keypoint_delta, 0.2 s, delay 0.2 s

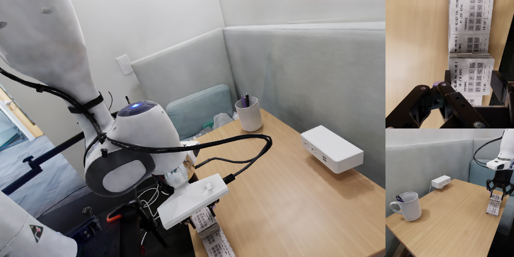R -149 447 319, 0 100 1, -94 0 -35, 54. Camera 503, -19 49 85, 93 37 0

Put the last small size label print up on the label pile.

R501472499520500509476499493
